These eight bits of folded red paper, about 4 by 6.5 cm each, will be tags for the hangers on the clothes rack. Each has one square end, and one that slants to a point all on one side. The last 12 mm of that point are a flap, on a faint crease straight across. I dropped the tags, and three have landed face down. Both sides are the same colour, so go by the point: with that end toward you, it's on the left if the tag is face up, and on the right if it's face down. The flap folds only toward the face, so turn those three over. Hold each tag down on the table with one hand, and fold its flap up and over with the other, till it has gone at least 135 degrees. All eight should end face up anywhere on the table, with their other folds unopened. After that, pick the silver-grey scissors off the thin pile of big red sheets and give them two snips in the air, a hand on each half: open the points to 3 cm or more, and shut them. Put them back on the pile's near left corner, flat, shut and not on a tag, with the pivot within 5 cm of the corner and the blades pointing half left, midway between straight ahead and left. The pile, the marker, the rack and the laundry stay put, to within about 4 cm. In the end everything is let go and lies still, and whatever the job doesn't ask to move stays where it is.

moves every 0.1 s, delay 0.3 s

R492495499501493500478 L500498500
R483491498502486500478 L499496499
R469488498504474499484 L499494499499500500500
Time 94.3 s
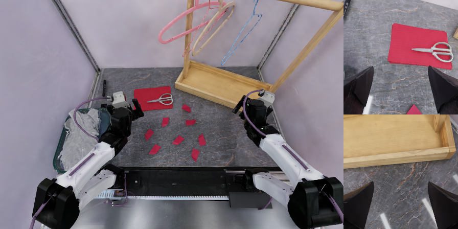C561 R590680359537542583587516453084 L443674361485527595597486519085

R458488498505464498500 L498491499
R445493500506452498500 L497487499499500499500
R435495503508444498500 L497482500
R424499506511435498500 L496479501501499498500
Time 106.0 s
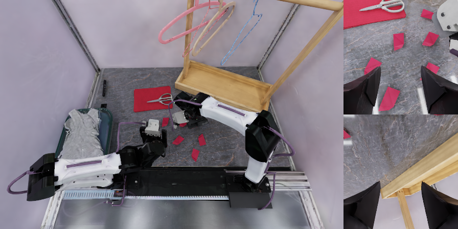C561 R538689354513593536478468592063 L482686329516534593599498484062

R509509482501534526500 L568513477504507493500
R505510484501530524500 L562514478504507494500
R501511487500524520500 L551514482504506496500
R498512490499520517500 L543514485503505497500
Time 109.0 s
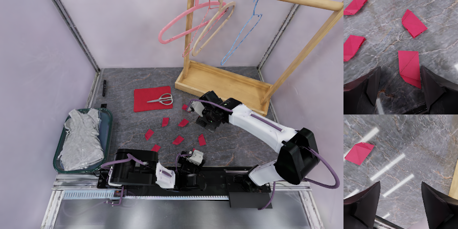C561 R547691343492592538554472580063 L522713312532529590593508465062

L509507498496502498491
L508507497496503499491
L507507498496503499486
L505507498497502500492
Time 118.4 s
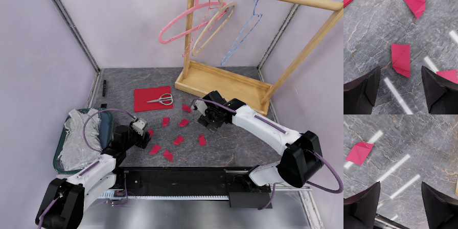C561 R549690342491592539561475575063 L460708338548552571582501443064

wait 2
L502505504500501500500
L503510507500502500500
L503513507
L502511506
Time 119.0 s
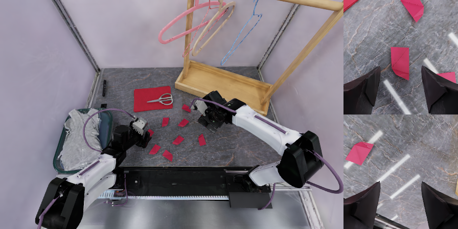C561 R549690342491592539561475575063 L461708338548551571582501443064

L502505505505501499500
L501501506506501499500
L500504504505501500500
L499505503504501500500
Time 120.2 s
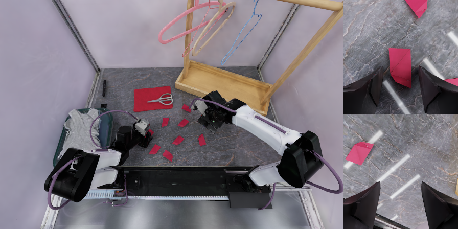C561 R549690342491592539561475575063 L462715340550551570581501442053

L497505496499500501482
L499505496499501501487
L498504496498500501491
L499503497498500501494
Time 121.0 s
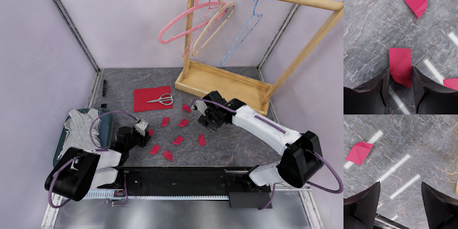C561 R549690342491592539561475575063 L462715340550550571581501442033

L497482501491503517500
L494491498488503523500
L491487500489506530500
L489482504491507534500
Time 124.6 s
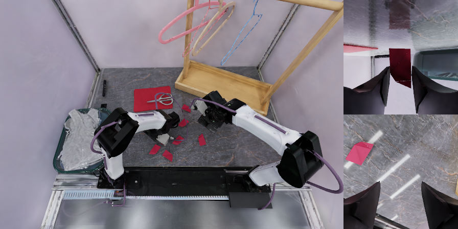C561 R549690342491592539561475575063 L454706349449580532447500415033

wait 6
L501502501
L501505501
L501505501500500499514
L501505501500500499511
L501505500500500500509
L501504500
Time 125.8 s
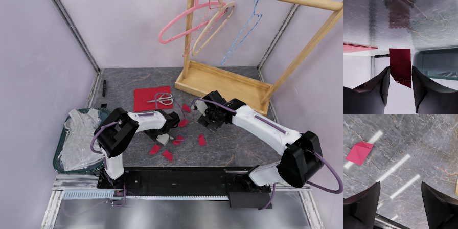C561 R549690342491592539561475575063 L454706349449580532447500415034

L500504500
L501504500
L501503500500500499515
L500503500500500500515
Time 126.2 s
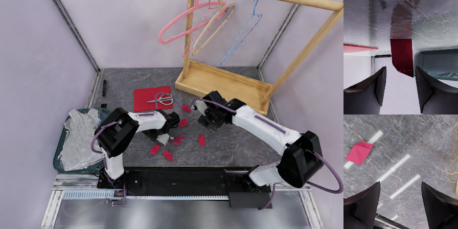C561 R549690342491592539561475575063 L454706349449580532447500415044

L500501499500500500516
L499501499499500500506
L501489497
L503477496
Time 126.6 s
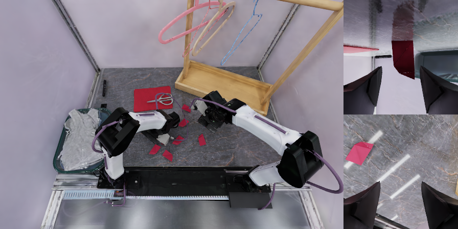C561 R549690342491592539561475575063 L455707350449580532447501415059

L504469495
L506464495
R495501496498506501500 L503465493502493494500
R490503492496513503500 L499468492504487489500
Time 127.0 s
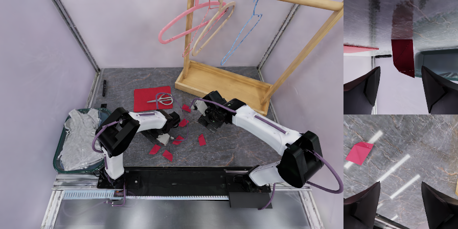C561 R549690342491592539561475575063 L455706350448579532447500415064

R481510485493524507500 L497472490506476480500
R472517481491534511500 L496474488508468473500
R465527478490541513500 L495479488510461468500
R463533477490545514500 L495485488511458466500
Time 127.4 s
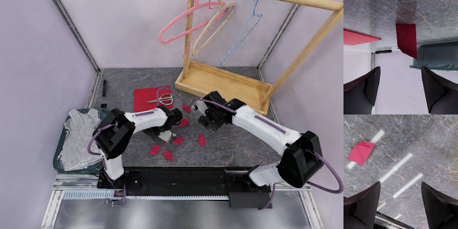C561 R549691340491592537565477572063 L458698349451581532450504413064

R467537480491542513500 L497493488509462469500
R471540484492537512500 L501499489508468473500
R479532492496526509500 L503501492506478481500
R483523499499517506500 L503502493503486487500
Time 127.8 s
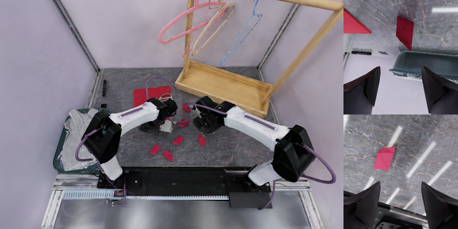C561 R541698333494595530587490549063 L455693347464590526484521404064

R486515503501509505500 L502501495502492492500
R488512505502505504500 L500499496501494494500
R491510503501503502500 L499498497501495495500
R493508502 L498498497501496495500
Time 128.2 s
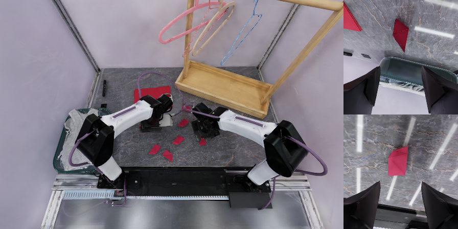C561 R537706329495597525596498527063 L456693345473593524506526404064

R493506502 L498498498501497496500
R493505502 L499498499501498497500
R494505502
R494504501
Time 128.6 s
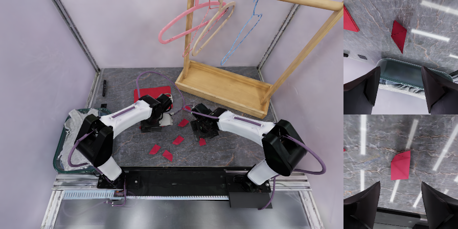C561 R536708330494596526597499524063 L456694345474594523510526404064

R496502502
R497500502
R499499502
hold
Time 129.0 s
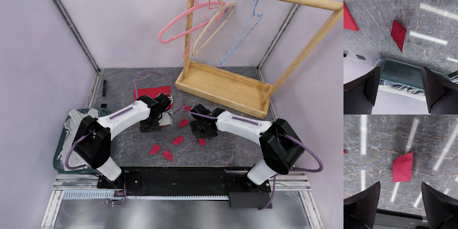C561 R535709330494596526597499524063 L456693344477594523513527404064

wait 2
R502507504
R503516507
R503520506
R504522504
R505518501
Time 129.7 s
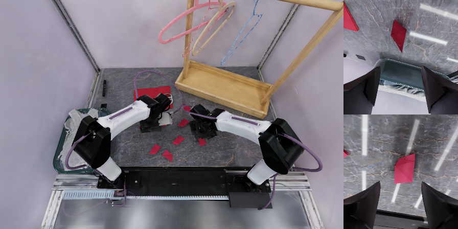C561 R534710330494596526597500523063 L456693345477594523513527405064

R504514502
R505511500500500500495
R507511498499500499494
R508509497499500498491
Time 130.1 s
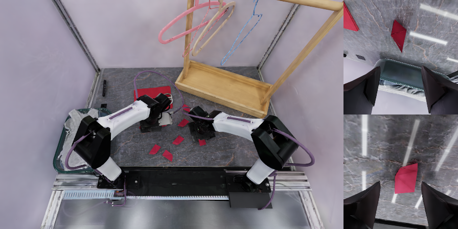C561 R533715331494596526597500523063 L456693345477594523513527405064

R508507498499499498494
R507506498498499499489
R506506497498499499492
R505506497498499499487
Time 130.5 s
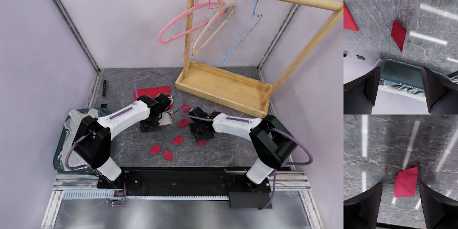C561 R533717331494596527597500523057 L456693345477594523513527405064

R504507496498499500491
R504506496498499500481
R504506496498499500486
R503505496498500499491
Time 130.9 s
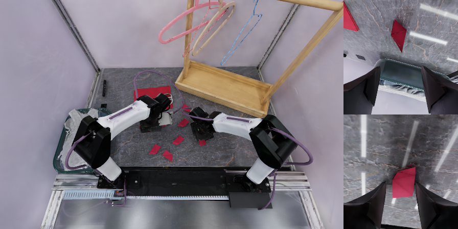C561 R534717331495596527597499523043 L456693345477594523513527405064

R503504496498500499493
R502488497499500499493
R500473499500500500494
R502469499499509500504
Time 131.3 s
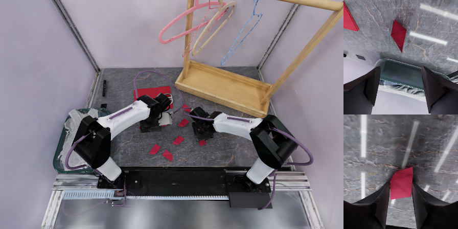C561 R535717332494596527597499523033 L456693345477594523513527405064

R504467499500518501500
R505467503502535501500
R509470504503549501500
R514477505503563499500
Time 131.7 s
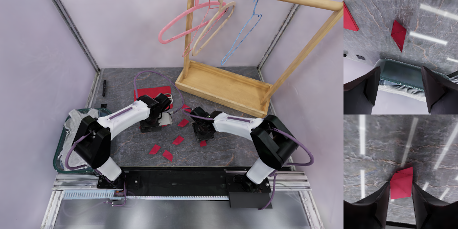C561 R535716330496597524598499521033 L456693345477594523513527405064

R516483505504571499500
R517490505504573498500
R517496505504572497500
R515501505504562497500
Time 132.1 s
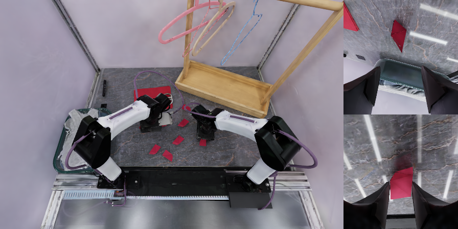C561 R537713330505597522598499480033 L456693345477594523513527404064

R515505504503552496500
R512505504503535496500
R511505502503522496500
R511502500502512495500
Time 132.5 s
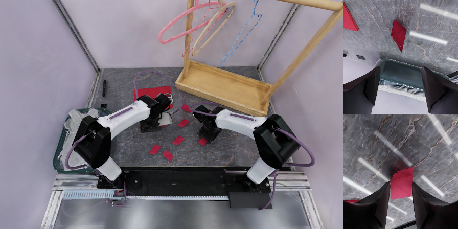C561 R539714330516597517572500431033 L456693345477594523513527404064

R509499501502507495500
R508496502502504495500
R508496502502503495500
R508496502502503495500
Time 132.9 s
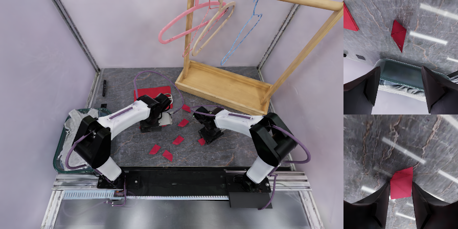C561 R540717331520597512551500414033 L456693345477594523513527404064

R508496502502503495500
R508496502501502495500
R508496502501502495500
R508496502501501495500
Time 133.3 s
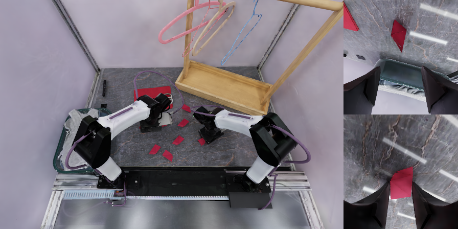C561 R540717331520597512550500413033 L456693345477594523513527404064

R508496502501501495500
R507496502501501496500
R507496502501500496500
R505496501
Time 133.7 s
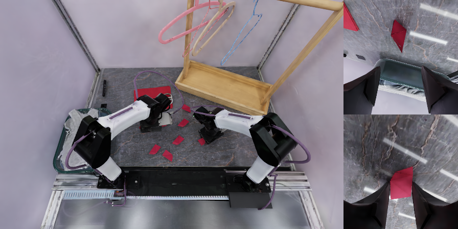C561 R540717331520597512549500413033 L456693345477594523513527404064

R500496500
R497497500
R495498501
R495498501
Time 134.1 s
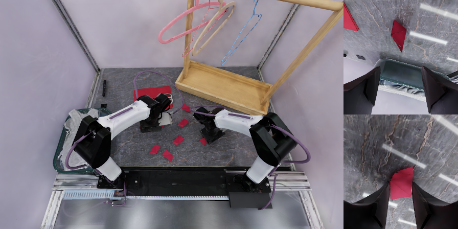C561 R544717332526596513548499412033 L456693345477594523513527404064

R495498500
R495499500
R496499500
R496499500
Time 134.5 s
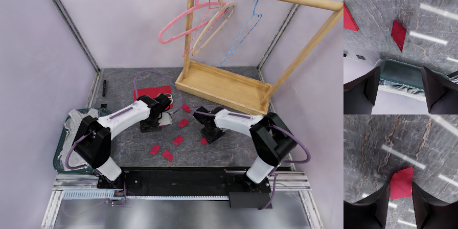C561 R544716332527596513548499412033 L456693345477594523513527404064

R497499500
R498499501
R498499501
R499499501
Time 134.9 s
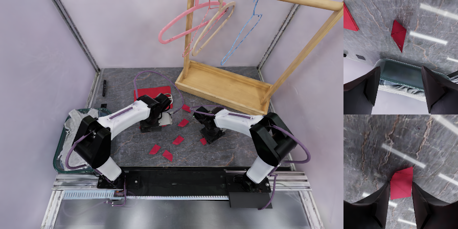C561 R543716331526596512548499412033 L456693345477594523513527404064

R499499502
R499499502
R499499502
hold
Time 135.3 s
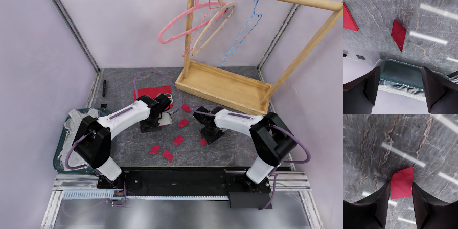C561 R543716331525596512548499412033 L456693345477594523513527404064

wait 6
R501500500500500500514 L494502515500500500483
R500501500500500500511 L488505530500500500483
R500501500500500500524 L481510534501500500466
R500502499500500500514 L479513532502501499477
R500502499500500500516 L485519521502503499468
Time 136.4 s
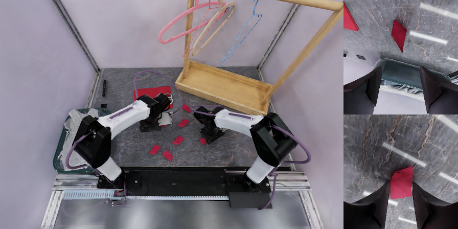C561 R542716332524596513548499412040 L454694346476594522513526404054

R501501499500500499506 L489527514502504499483
R500492498 L498532505500504499480
R500482497 L505531500500503499491
R499475497 L513520497
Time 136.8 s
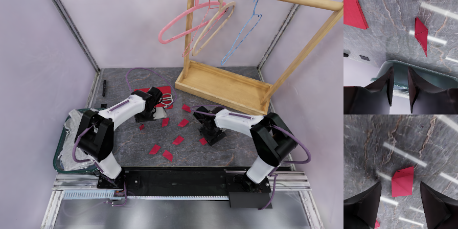C561 R542716332524596513548500412062 L447697355475594523515527405015

R501471495 L519513494502501498500
R504481492497501498500 L521507490
R506492489496501497500 L523505488
R506500488496501496500 L520502486
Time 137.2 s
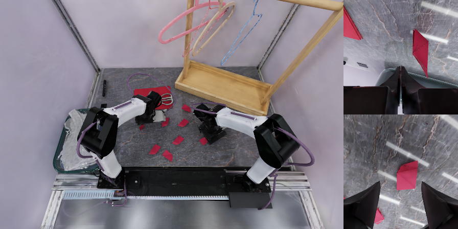C561 R541712334523596515548503412063 L446705355475594522513526404000

R505502490496501497500 L518500485
R504502492497501497500 L516491485
R503502492497501498500 L515483487
R503502493497501498500 L512474490
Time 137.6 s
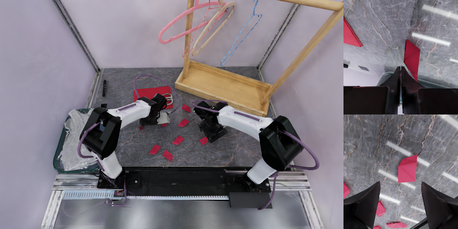C561 R541707334522596516548503412063 L453706353477594524511527405000

R502502495 L510467494
R501502497 L506474494
R500502498 L503481493
R500502499 L503487493
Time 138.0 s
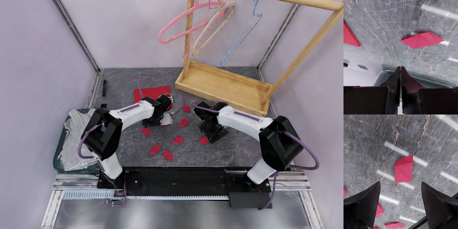C561 R542707332524596514548501412063 L457703350476594523512526404000

L504488495
L505488497503500498500
L505488497503500498500
L505489499503500498500
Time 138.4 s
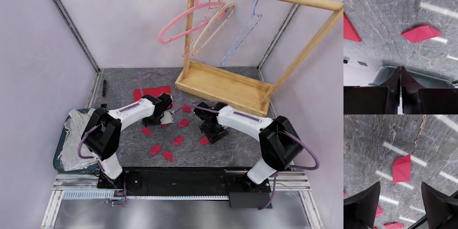C561 R542707332524596513547500412063 L457700350475594521512525404000

L503492500
L501497501
hold
hold
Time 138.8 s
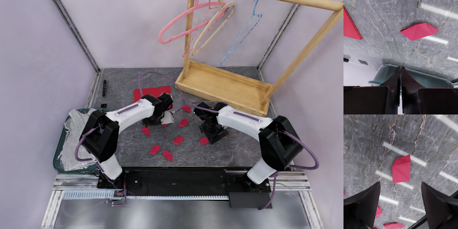C561 R542707331525596513547499412063 L458697349476594523512527404000

hold
L505500490500492495514
L511499480501484489512
L521502462501470479533
L529506447501459471522
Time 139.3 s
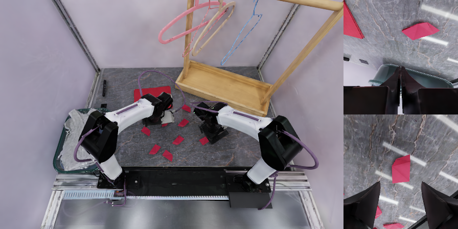C561 R542708331525596512547499412063 L458697349476594524513528405000

L533517436500451466538
L537526433499447463524
L536532445499452466522
L535533457499457469507
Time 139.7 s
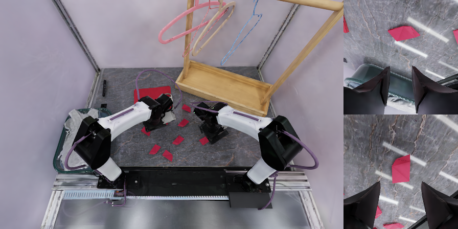C561 R542708331525596512547499412063 L462695339487596523541527413037

L529527478499470478500
L523522491499481485500
L517516500500490490500
L512515501500495494500
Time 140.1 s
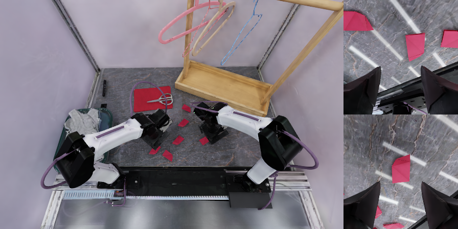C561 R542708331525596512547499412063 L469703321503598522579511439062

L507514499499498496500
L505512498498500498500
L504512497
L503512496497501499500
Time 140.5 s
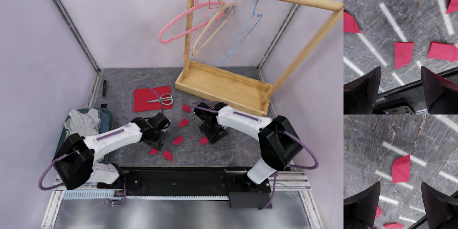C561 R542708331525596512547499412063 L472706320509597524586505449062

L502512496497501499500
L502512496497501499500
L501510496
L501507497
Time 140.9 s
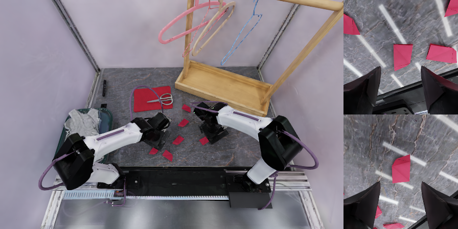C561 R542708331524596512547499412063 L473706321510596525587504450062

L501502499
L501500500
hold
hold
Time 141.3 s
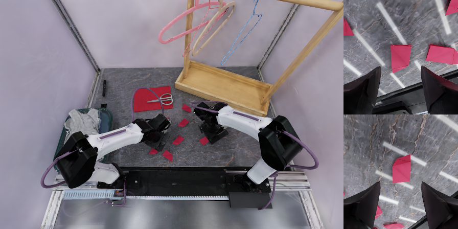C561 R542708331524596512547499412063 L473709320510597523586502450062

hold
L500509502
L501518504
L500522503
L500521503
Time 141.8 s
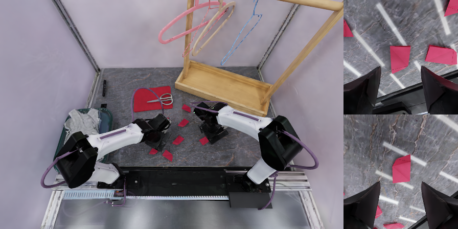C561 R542708331524596512547499412063 L474709320511597523586502450062

L502513504
L504509506502502498500
L502507504501502499500
L499508500500501501500
